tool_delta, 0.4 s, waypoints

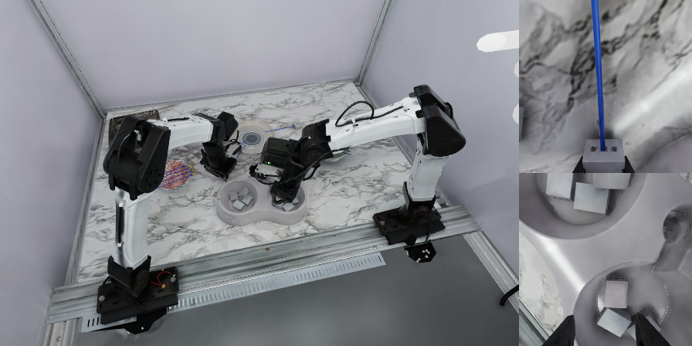R 61 688 438, -27 96 3, 36 7 93, 45. L -120 747 551, 6 100 6, 86 -2 -50, 23. Camera 768, 0 80 60, 100 0 0

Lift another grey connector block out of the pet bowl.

R495509504494498502501 L510493503502503500487
